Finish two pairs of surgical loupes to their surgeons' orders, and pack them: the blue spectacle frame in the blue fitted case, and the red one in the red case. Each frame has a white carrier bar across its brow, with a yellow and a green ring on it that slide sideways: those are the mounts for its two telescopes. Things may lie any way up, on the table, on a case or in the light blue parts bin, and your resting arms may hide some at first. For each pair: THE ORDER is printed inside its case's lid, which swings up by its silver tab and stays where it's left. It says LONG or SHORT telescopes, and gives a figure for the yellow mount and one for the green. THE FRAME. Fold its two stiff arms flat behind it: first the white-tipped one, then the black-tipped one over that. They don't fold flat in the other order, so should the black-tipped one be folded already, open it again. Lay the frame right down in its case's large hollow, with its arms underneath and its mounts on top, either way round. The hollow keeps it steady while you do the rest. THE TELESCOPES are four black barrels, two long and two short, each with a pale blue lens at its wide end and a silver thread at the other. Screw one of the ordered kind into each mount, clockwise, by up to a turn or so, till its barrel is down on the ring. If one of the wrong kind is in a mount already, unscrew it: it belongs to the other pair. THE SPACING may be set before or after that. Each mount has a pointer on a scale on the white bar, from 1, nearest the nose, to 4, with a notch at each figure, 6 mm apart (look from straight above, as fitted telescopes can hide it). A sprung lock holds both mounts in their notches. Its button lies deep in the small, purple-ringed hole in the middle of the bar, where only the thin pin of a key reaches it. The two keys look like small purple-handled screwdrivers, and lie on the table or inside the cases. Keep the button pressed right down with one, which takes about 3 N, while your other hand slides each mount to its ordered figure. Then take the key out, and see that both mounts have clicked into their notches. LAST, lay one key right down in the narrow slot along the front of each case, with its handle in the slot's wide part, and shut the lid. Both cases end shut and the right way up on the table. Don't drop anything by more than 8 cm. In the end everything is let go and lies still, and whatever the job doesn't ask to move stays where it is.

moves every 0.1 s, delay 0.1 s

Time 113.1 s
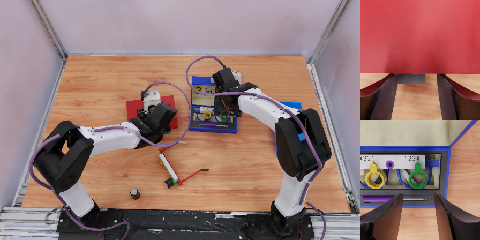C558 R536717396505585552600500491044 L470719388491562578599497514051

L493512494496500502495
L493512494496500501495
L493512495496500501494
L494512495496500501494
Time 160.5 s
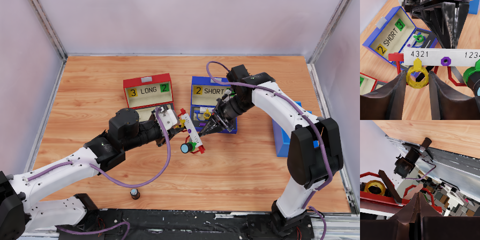C558 R509689359428568485564555446000 L495678363585521548541529414029

R506501505
R504500506503498501500
R502500508505499501500
R501500508505499501500
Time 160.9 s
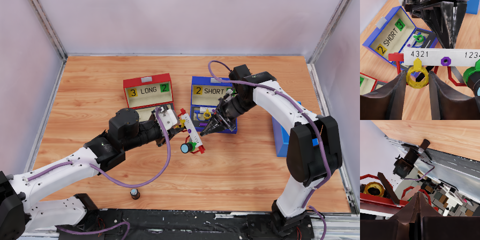C558 R510690360428568485564556447000 L495678363585521548541529414029

R501500507504499501500
R501500507504499501500
R501500506504499501500
R501500506504499501500
R502500506504499501500
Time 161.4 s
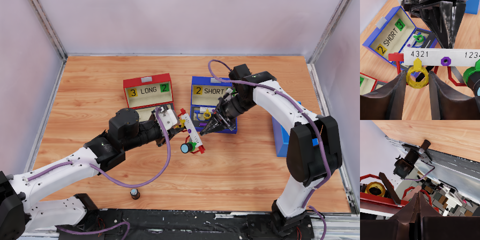C558 R510690361428568486564557448000 L495678363585521548541529414029

R502500505503499501500
R502500504
R501501503
hold
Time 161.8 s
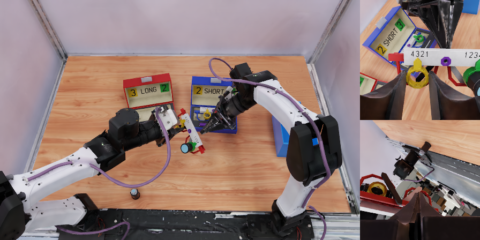C558 R511690362428568487564558450000 L495678363585521548541529414029

hold
hold
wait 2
R512501500505501497514 L491509507494494502490
R525504502509501494506 L482518514487488505490
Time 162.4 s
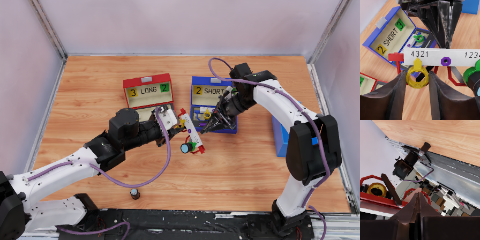C558 R512690363428568488564559450005 L495679363585522548542528413029

R546505501516500490508 L472526523478480506490
R563505496522500486500 L465528531471473506490
R574506492525498482509 L461527535468467504490
R578507491526497479506 L459528535467464503490
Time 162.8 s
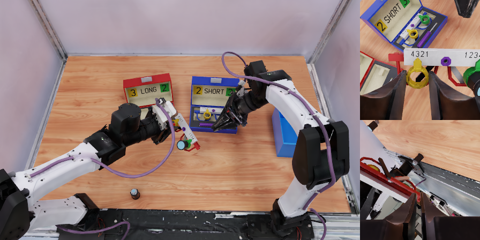C558 R529689366434575506568562461010 L486687372570541559560511421029

R578510495526495476510 L458531533467461503490
R578514498525494474507 L456532532467459503490
R579514502524494471511 L456532531469457503490
R579513505524494469506 L454530531471456503490
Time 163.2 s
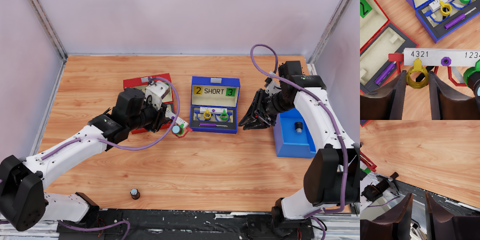C558 R549690368449582525579556476020 L477695382548560564582495443029

R580511506522494467510 L453530530473455503490
R581510507520494466506 L453530530475454504490
R582509507516495464510 L452530530477453505490
R583509506512495464506 L452531530479453506490
